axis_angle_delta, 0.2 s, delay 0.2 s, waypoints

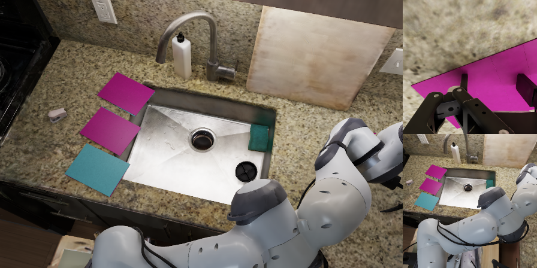R 504 -663 11, 28 -13 -95, 42 91 0, 60. Camera -3 -165 1023, 46 5 -89, 12 -99 0

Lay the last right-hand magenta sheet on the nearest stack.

position: 0.4 4.3 -1.5; rotation: -0.44 -0.86 -0.26 1.4; gripper: 6.0
